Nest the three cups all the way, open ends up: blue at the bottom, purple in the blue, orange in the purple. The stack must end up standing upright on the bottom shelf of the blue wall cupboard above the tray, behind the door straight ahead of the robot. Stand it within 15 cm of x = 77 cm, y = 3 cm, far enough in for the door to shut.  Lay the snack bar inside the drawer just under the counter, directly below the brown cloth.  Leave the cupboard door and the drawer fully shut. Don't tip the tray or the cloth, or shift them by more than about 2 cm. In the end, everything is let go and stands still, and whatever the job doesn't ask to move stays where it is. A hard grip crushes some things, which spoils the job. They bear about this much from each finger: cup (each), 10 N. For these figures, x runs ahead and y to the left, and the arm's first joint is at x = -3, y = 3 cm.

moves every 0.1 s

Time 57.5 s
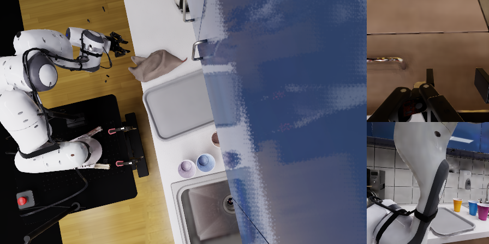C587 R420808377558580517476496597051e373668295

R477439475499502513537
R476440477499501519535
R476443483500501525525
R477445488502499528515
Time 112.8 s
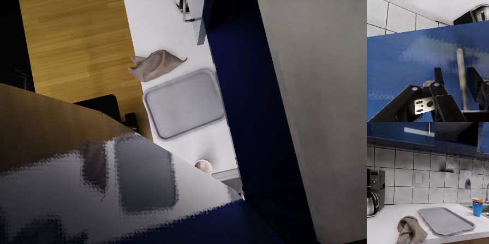C587 R452631249552566555427500569032e333665173

R489493489501501500540
R482487477501503499540
R478484470501504499540
R481499461500508500540
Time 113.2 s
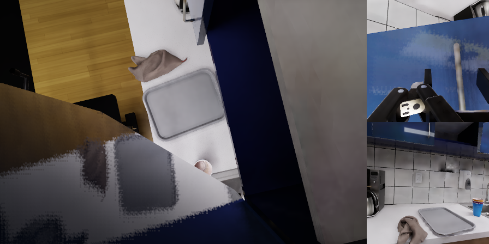C587 R449628246554563556428499570058e331667173

R487516456499513501533
R492530454498516501524
R496531463497514501514
R502536466497515500505
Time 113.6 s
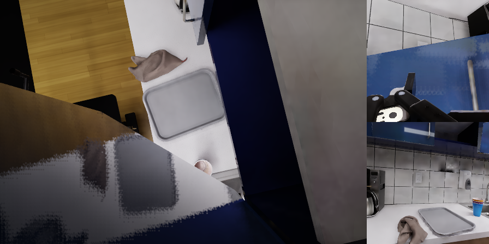C587 R447632236560563550437498578087e323672176

R509538467498516499500
R515541466498517498500
R513535471499514498500
R516535472499514497500
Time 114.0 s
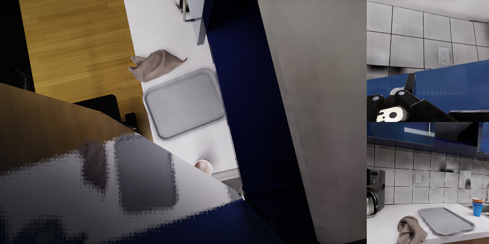C587 R451642229566563541449499586087e316676180

R519534472499515497500
R524538470499517497500
R519532475499514498500
R522532476498514498500
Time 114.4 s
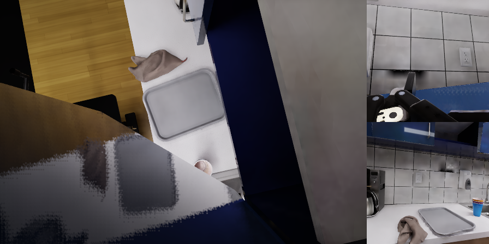C587 R457651223572561532460499592087e312678184

R525531476498515497500
R530534474498516497500
R525529477498513498500
R528530478498513499500
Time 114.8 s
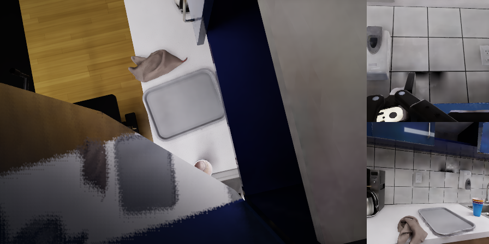C587 R464659220577559524472499596087e309677189

R532529478498514499500e500474529
R537531476498515498500e505466532
R532527478497513499500
R534529478496513500500
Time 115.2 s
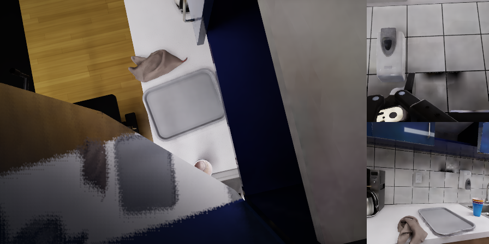C587 R473667217581557515482498598087e310670196

R536528478497514500500
R540530479497515499500
R533525481497512500500
R534528482496513500500
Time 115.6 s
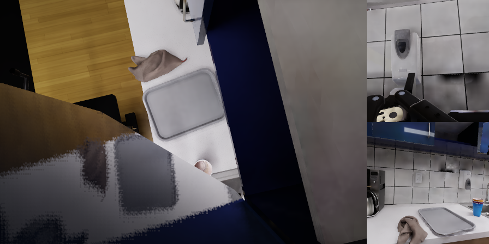C587 R483674214583555507493498600087e315660203

R535528483496514500500
R538532483496515499500
R532528484496513500500
R532532485496513501500
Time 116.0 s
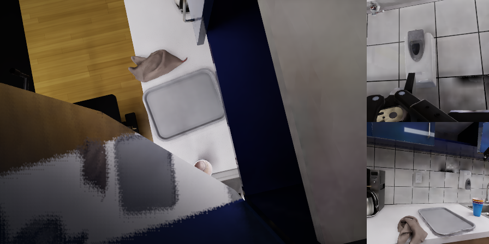C587 R492682212585553497505498600087e324648215

R532533487496514500500
R534536488496516499500
R528532488496513500500
R527537490497513500500
